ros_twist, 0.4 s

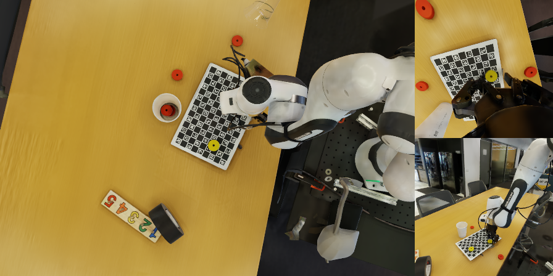R 439 -9 38, -1 -1 -100, -94 34 1, 56. Camera 488 219 1473, 3 -7 -100, -94 -35 0

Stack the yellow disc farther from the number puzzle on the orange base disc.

twist: {linear: {x: 0.001, y: 0.000, z: -0.001}, angular: {x: 0.00, y: 0.00, z: 0.00}}
gripper: {position: 0.056}
